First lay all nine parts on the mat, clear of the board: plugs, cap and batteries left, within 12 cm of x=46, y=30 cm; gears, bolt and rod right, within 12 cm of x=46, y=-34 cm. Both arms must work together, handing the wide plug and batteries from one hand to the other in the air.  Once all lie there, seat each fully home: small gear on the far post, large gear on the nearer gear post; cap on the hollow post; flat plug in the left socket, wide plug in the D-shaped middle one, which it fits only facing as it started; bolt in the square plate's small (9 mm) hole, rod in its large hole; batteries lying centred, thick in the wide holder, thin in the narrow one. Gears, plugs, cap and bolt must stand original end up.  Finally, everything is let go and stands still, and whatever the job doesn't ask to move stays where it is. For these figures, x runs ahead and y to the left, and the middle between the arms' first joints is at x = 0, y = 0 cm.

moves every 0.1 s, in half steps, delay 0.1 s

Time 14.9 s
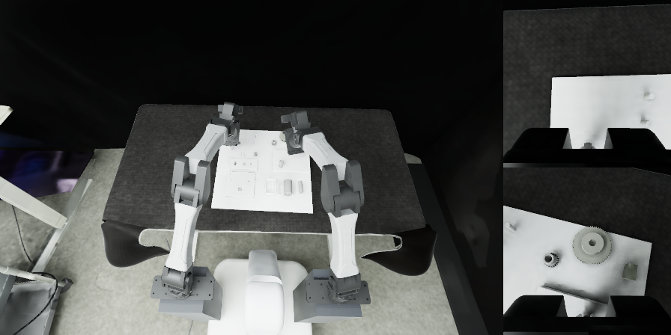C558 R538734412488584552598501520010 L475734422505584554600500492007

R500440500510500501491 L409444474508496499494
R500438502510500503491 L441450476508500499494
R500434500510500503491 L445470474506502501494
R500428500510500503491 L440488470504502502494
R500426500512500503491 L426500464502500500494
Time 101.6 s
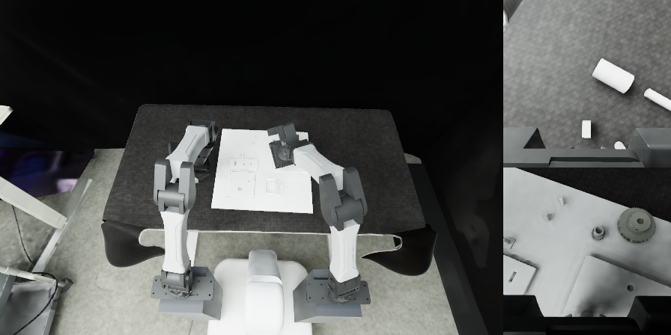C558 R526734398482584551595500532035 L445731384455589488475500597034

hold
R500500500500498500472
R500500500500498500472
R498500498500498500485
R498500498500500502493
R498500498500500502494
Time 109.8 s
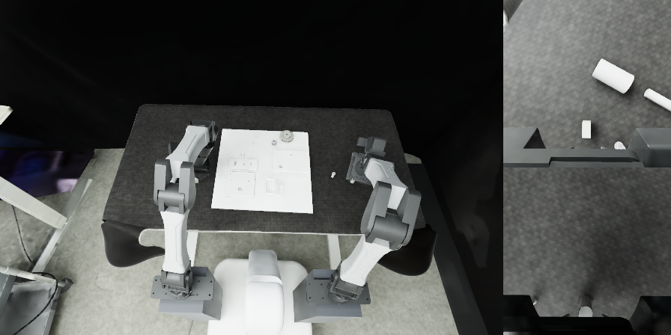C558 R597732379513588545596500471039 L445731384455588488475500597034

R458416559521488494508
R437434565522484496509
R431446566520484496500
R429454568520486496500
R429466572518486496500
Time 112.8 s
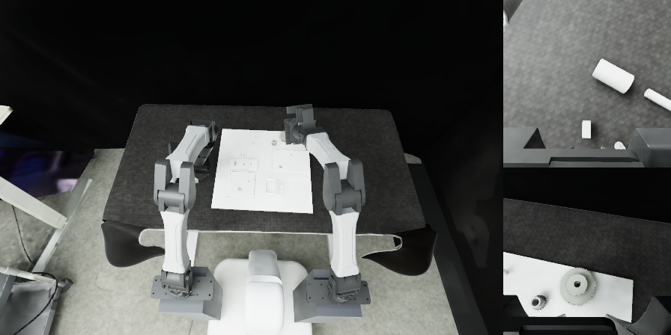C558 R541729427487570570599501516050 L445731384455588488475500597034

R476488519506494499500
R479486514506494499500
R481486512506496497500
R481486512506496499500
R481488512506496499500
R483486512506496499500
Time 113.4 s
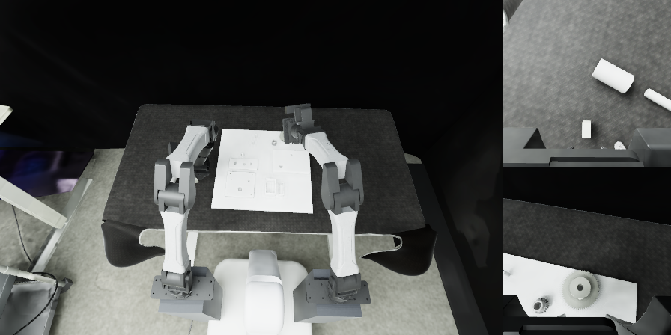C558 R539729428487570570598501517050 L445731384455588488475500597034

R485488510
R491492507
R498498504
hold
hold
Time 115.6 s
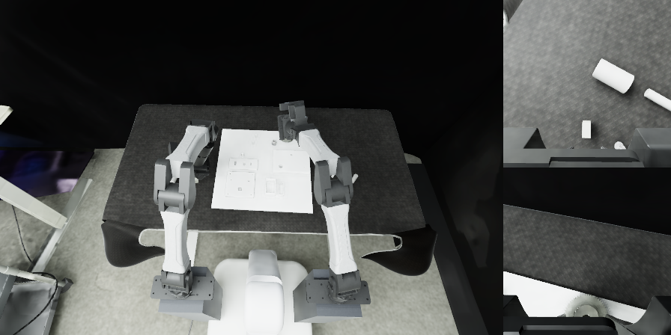C558 R535735437486568572598500519050 L445731384455588488475500597034

R500500500
hold
hold
R500498500500500500471
R500498500500500500471
R500498500500500500483
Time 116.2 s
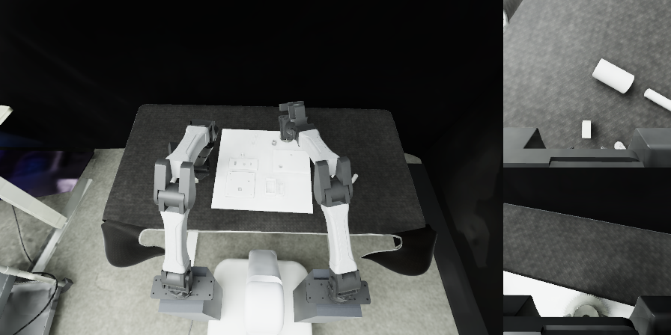C558 R535735438486568572598501519034 L445731384455588488475500597034

R500500500498500500491
R500498500498500500491
R500500500500500500491
R500494498
R502486496
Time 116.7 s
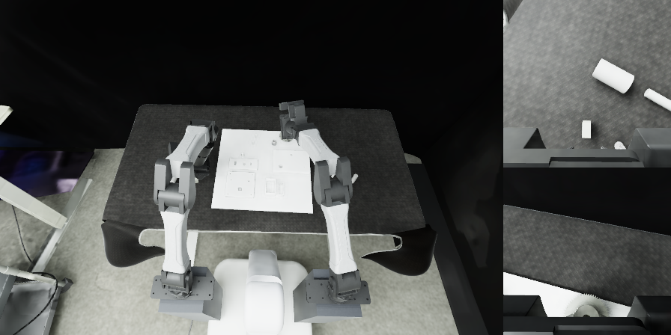C558 R535735438485568572598501519031 L445731384455588488475500597034

R502476496
R500466498
R506452501
R513444505506504501490
R529442491504508500490
R544430483506512501490
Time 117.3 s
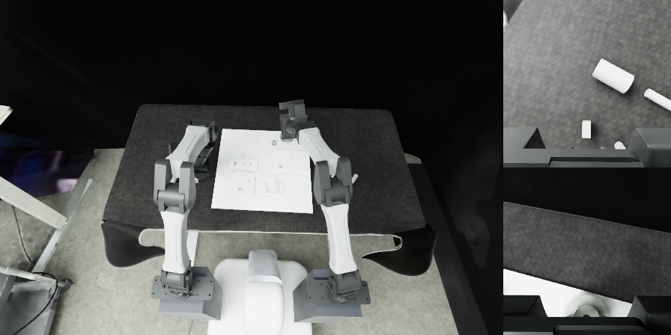C558 R536734436486570570598501519031 L445731384455588488475500597034

R567422471508516501490
R587418464508520501490
R581426471510518501490
R579440467508518501490
R578456457506518501490
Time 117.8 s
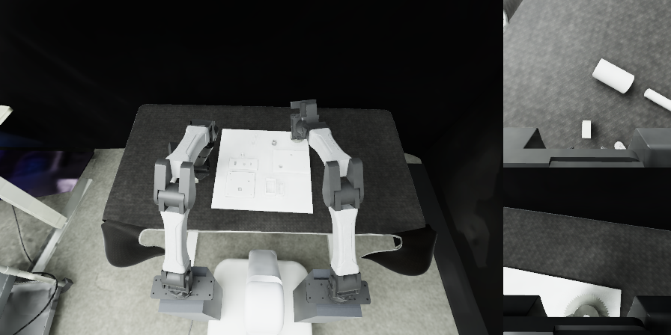C558 R547728432491570571599500512031 L445731384455588488475500597034

R575462454504518502490
R583464453504520502490
R586464454506520501490
R585466452506520501490
R585472452506520501490
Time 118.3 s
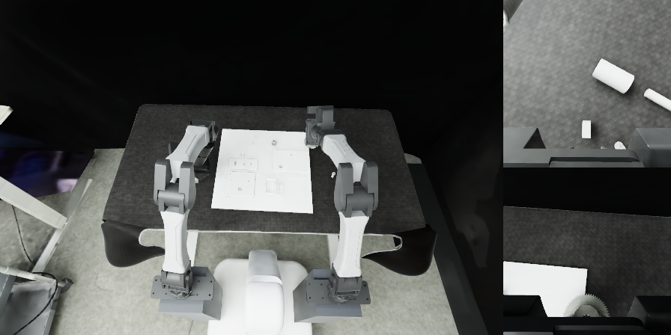C558 R562728423498570571600500502031 L445731384455588488475500597034

R583478451506520501490
R581482451506520501490
R579486449504520502490
R579488449504518502490
R575490452506518499490
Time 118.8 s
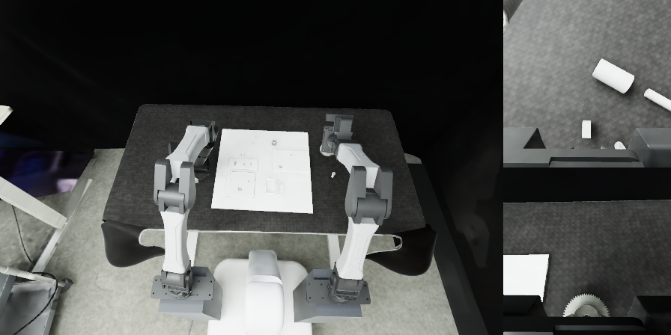C558 R578730415507570571600500491031 L445731384455588488475500597034

R577492451506518499490
R571494452504516500490
R565494455504514500490
R541484469506510499490
R533482472506508499490
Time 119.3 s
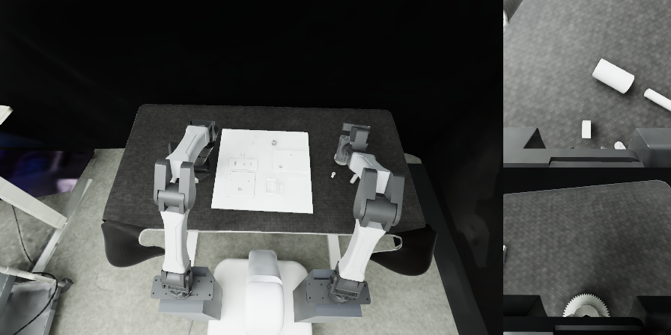C558 R592735407515570570598500479031 L445731384455588488475500597034

R530480477506506499490
R533480474506506499490
R530480477506506499490
R520482480506504499490
R514482482506502499490
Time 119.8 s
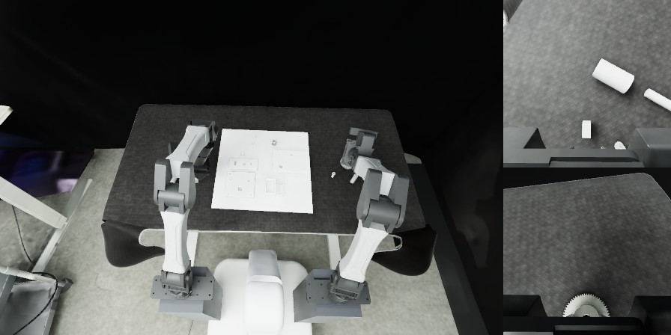C558 R598737405518570569597500475031 L445731384455588488475500597034

R512484483
R512484483
R508490483
R506496483
R504502483
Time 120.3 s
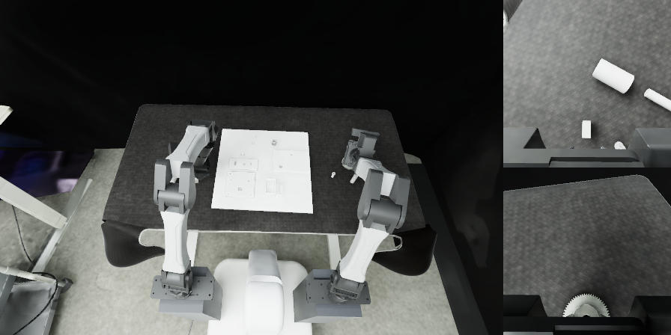C558 R599737405519569570597500474031 L445731384455588488475500597034

R502502482
R502502482
R502502480
R502502480
R502502480
R502502480
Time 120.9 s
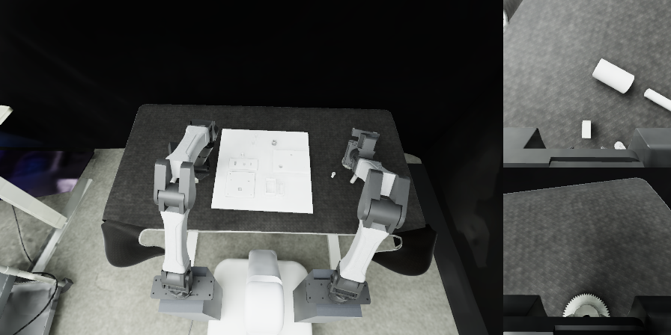C558 R599737405519567571597500474031 L445731384455588488475500597034

R502502482
R500502486
R499500492
R499500494
hold
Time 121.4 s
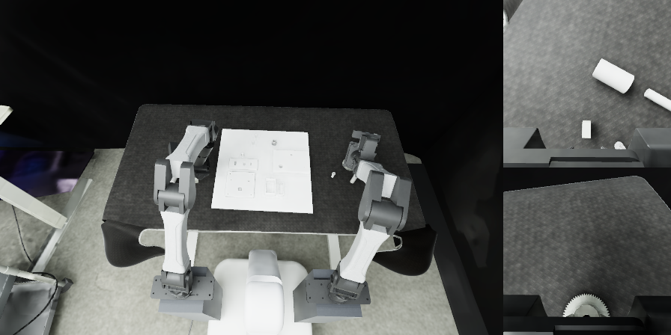C558 R600737403519568571597500474031 L445731384455588488475500597034

hold
hold
hold
R500498500500500500526
R500498502500500500526
R500496504502500500519
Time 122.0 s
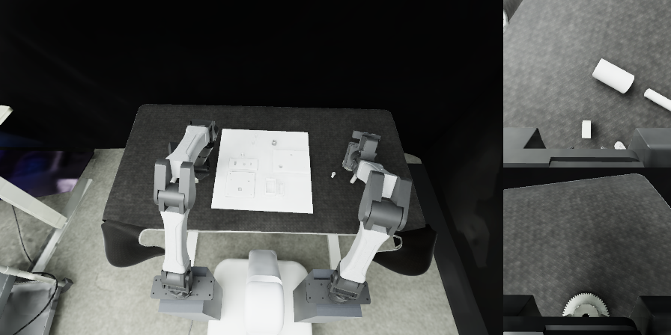C558 R600737402519568570597500474046 L445731384455588488475500597034

R499494506
R497494506
R499494506
R499490506
R499484506
R499480506
R499474506
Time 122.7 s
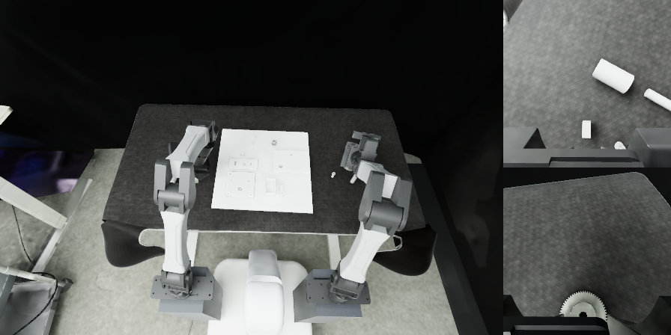C558 R600737402519569570597500474055 L445731384455588488475500597034

R499458508
R499444512
R486432522508496497500
R474424535512494497500
R451424548514490496500
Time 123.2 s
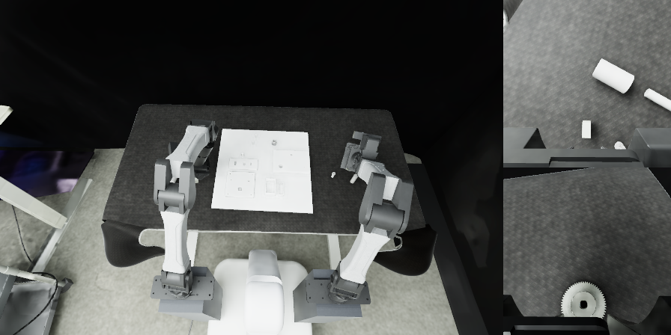C558 R599736398518573566597500474055 L445731384455588488475500597034

R427430552512484497500
R439442545512486497500
R438448543512488497500
R434452543510486497500
R425450546510486497500
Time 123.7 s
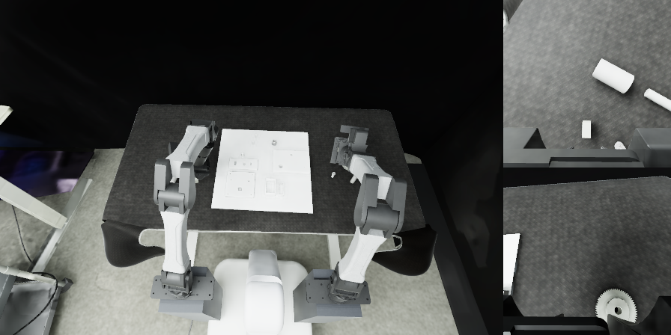C558 R586731402510573568599500484055 L445731384455588488475500597034

R440454545510490499500
R440464541508490499492
R434474539506490499492
R424480542506488499500
R438488539504490500500
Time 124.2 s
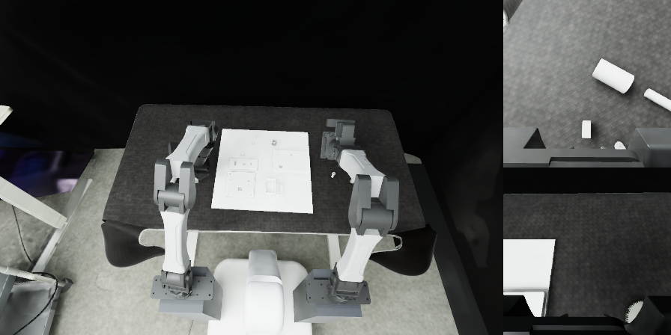C558 R573726407503571570600501495046 L445731384455588488475500597034

R435498535502490500495
R431506534498490498495
R422506539498488498500
R437502535500490500500
R435500535502490500496
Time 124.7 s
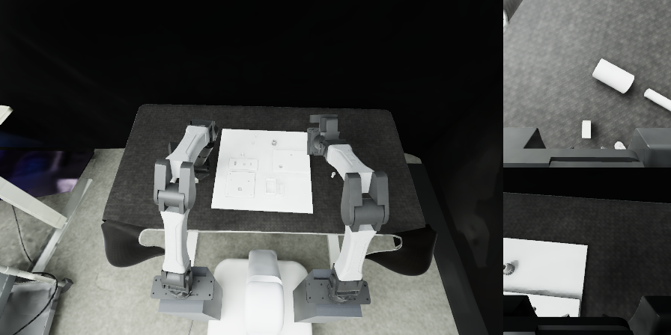C558 R559725411496572570600500505041 L445731384455588488475500597034

R429500536500488500500
R416502541500486500500
R431504534502488500500
R429506532502488500500
R425510532500488500500
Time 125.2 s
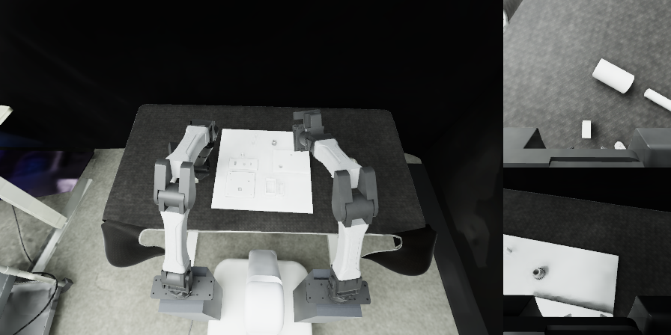C558 R545725415489572568599500515035 L445731384455588488475500597034

R422510537500486500500
R433512529500488500500
R439512527500490500500
R448512526500492500500
R451512528502492500500
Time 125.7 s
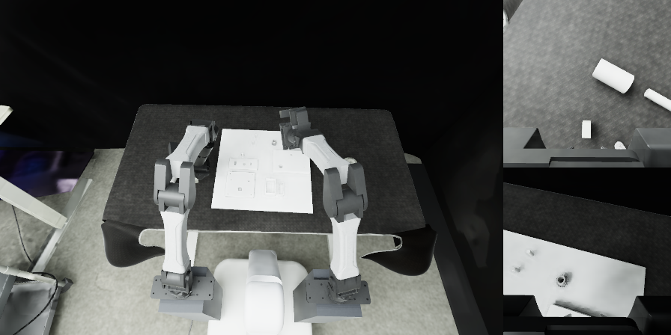C558 R534726418485573566598500522035 L445731384455588488475500597034

R452512523502492500500
R456512521500492500500
R464512518500494500500
R466510520
R468510518500494500500
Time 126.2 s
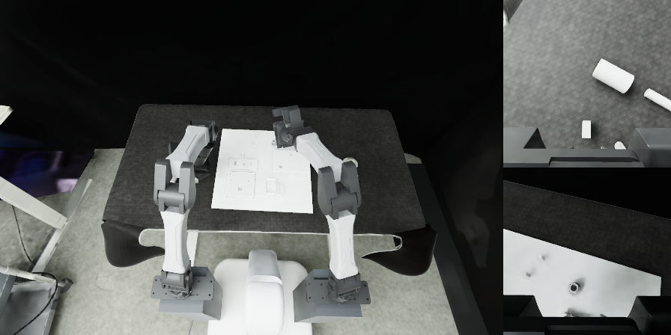C558 R529727420483574565597500525035 L445731384455588488475500597034

R466512518500494500500
R466512518502494500500
R469512515502494500500
R475512513
R479510512
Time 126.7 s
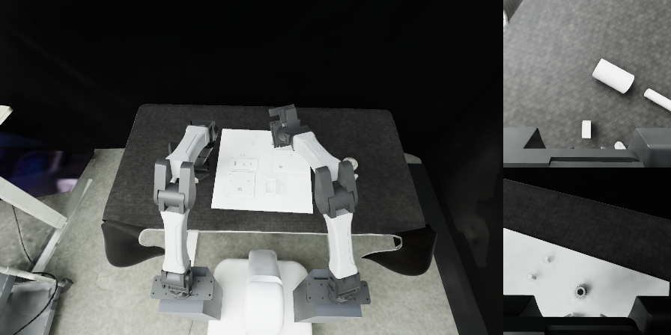C558 R526727421481574565596500527035 L445731384455588488475500597034

R483508514
R483508514
R483508514
R485510508
R489506505
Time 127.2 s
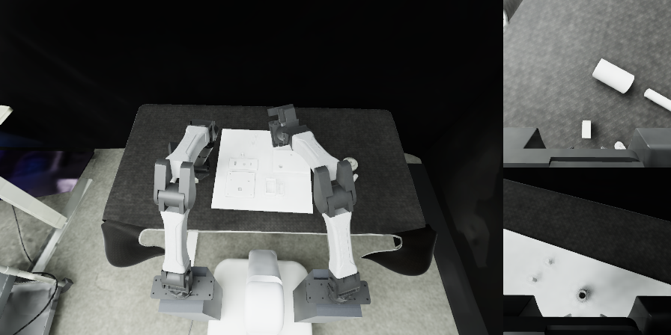C558 R524728422481574565596500528035 L445731384455588488475500597034

R494500505
R498496504
R500496504
hold
hold
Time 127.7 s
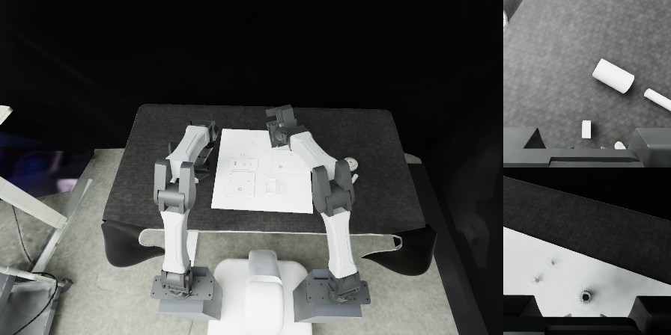C558 R523728422480574565596500529035 L445731384455588488475500597034

hold
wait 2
R497508510
R494516523
R496516517
R495520513
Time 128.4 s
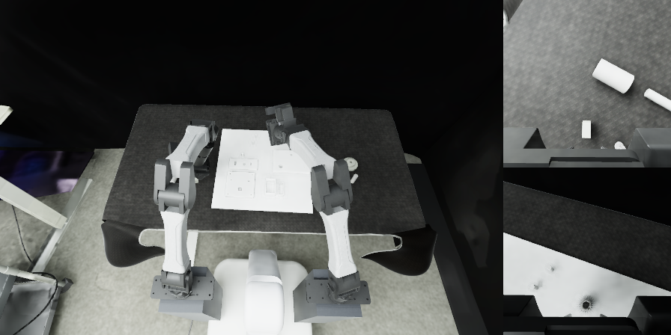C558 R522729425480572566596500529035 L445731384455588488475500597034

R495518513
R497514512
R498516504
R500518502
R500518500
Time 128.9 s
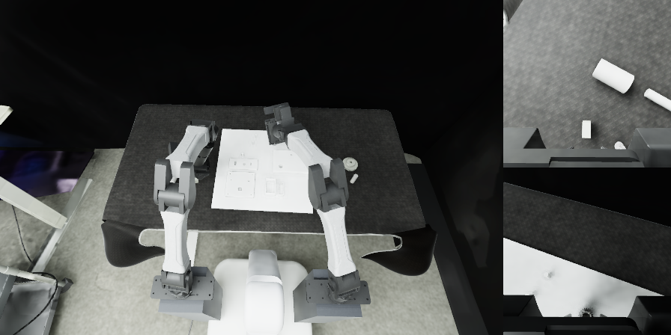C558 R521731428480572566596500529035 L445731384455588488475500597034

R500520500
R500522502
R498518502
R500512502
R500506500
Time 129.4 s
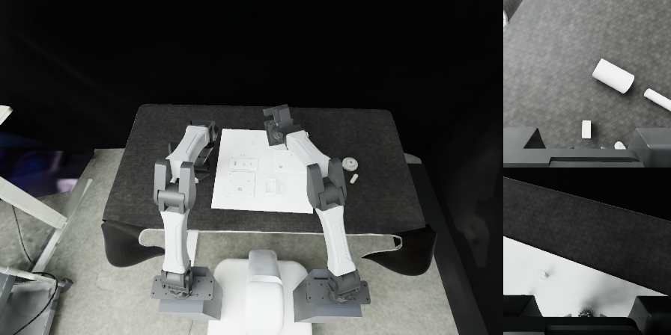C558 R521735429480573565596500529035 L445731384455588488475500597034

hold
hold
hold
hold
R500500500500500500471
R500500500500500500471
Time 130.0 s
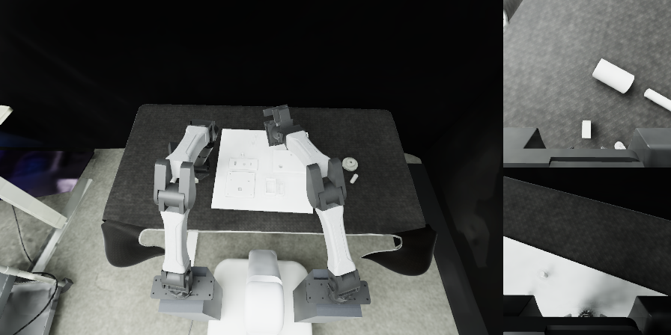C558 R521735429480573565596500529029 L445731384455588488475500597034

R500500500500500500484
R500500500500500500494
R500500500500500500494
R500500500500500500494
R500490500
R500480500
R502470500
R502466498
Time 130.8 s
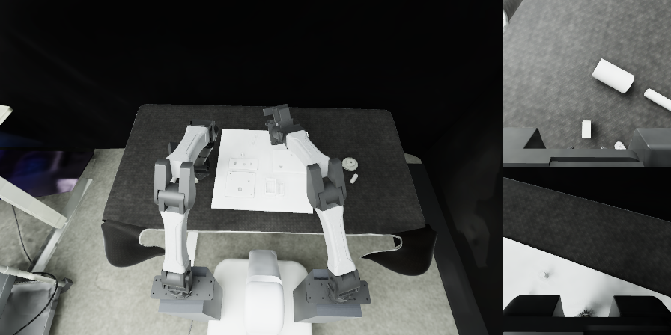C558 R521734429480573565596500529013 L445731384455588488475500597034

R502462498
R502454498502502500490
R526448495504508500490
R551442488504512502490
R574440476504516500490
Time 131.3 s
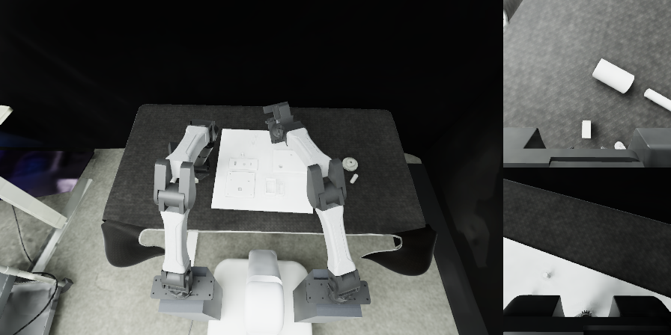C558 R521732428481575564596500529013 L445731384455588488475500597034

R593434470504520502490
R600432473506522501490
R599442471506522501490
R595454466506522501490
R592466460504520502490
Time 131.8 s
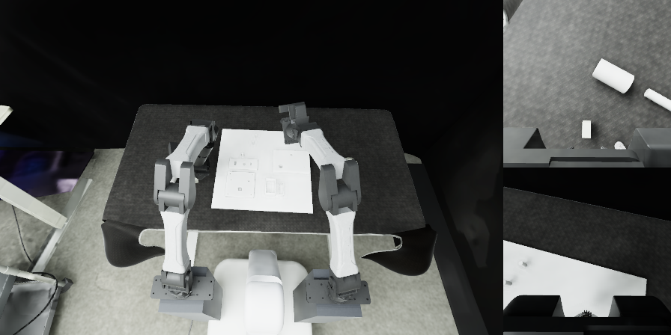C558 R536727423486574565598500520013 L445731384455588488475500597034

R596470457502520500490
R598470459502520500490
R596466461504520502490
R594472462506520501490
R592480460506520499490
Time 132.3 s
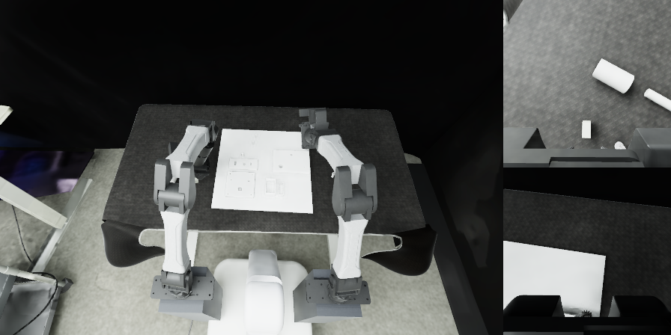C558 R554726417494575566600500508013 L445731384455588488475500597034

R586488456504518500490
R582502457502518500490
R578508459502518500490
R572510462502516500490
R551500468502510500490
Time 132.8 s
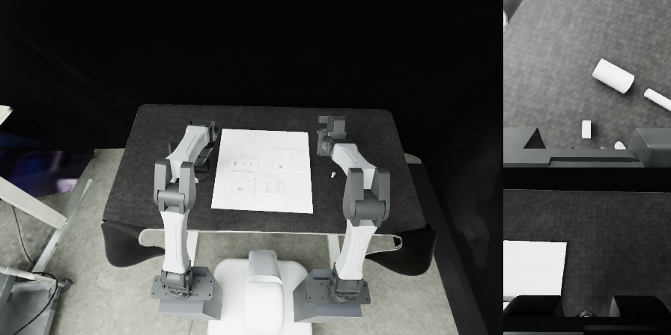C558 R570731411502574567600500497013 L445731384455588488475500597034

R541494471502510500490
R534490476504508500490
R536490476506508499490
R530488479504508500490
R526488479502506500490
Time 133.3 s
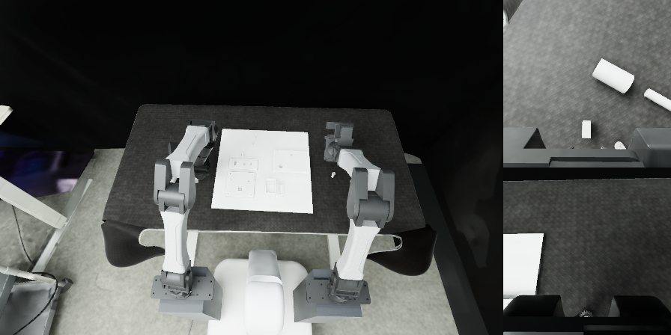C558 R577735408506574567600500491013 L445731384455588488475500597034

R520488484
R518492484
R518492482
R514496482
R510500483
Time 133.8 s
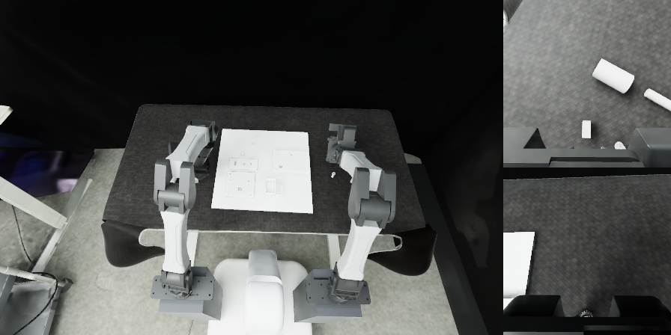C558 R580737408507574567599500489013 L445731384455588488475500597034

R508504485
R508504483
R508502483
R508504481
R508502481
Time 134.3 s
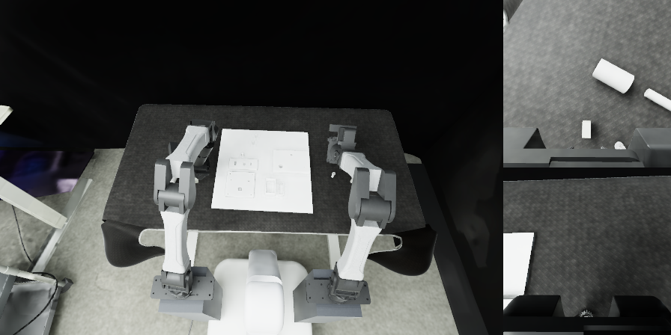C558 R580737408507573568599500489013 L445731384455588488475500597034

R508502481
R508502483
R508502483
R508502483
R505502487
R503502494
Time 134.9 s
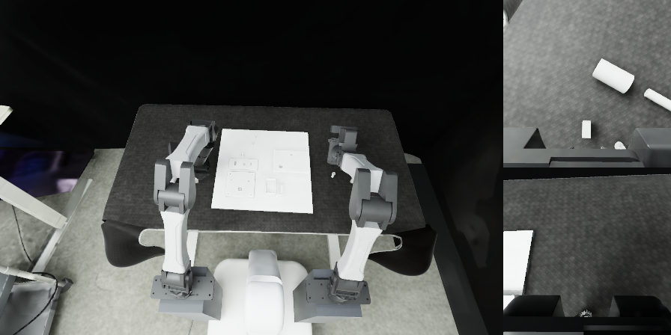C558 R581737407507573568599501489013 L445731384455588488475500597034

R502500496
hold
R500498498500500500526
R500498500500500500526
R500498500500500500523
